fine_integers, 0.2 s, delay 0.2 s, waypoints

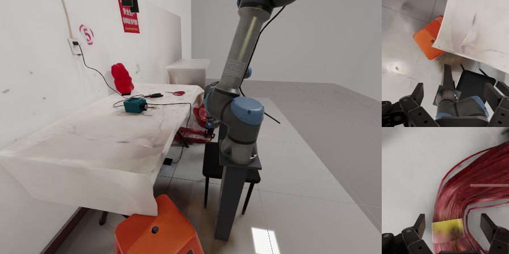R 164 -634 28, 24 42 -88, 88 -48 0, 79. L 334 512 1215, 0 0 -100, 31 -95 0, 87. Camera 121 932 1159, 14 -84 -52, -99 -16 0
16407,-63376,2825,-24260,-14383,-6290,7901,33372,51206,121466,-31003,-4986,36,8651

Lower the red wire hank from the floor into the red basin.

16406,-63239,2514,-24300,-14427,-6265,7960,33389,51107,121366,-31031,-5017,93,8665
